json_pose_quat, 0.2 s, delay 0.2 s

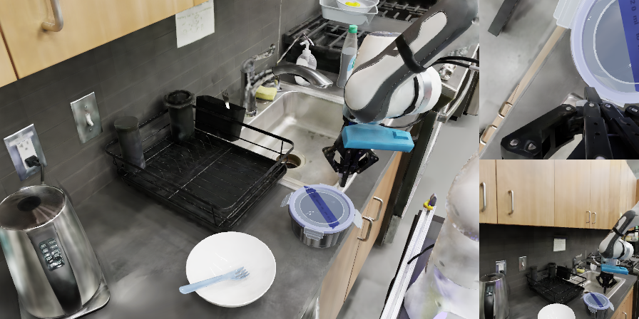R 268 -163 107, 5 13 -99, 84 53 11, 0. Camera 107 600 726, 40 -69 -60, -87 -50 0
{"arm": {"position": [0.268, -0.163, 0.107], "rotation": [0.008, -0.482, -0.873, -0.068], "gripper": 0.000}}

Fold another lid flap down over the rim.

{"arm": {"position": [0.240, -0.145, 0.110], "rotation": [0.010, -0.310, -0.940, -0.138]}}
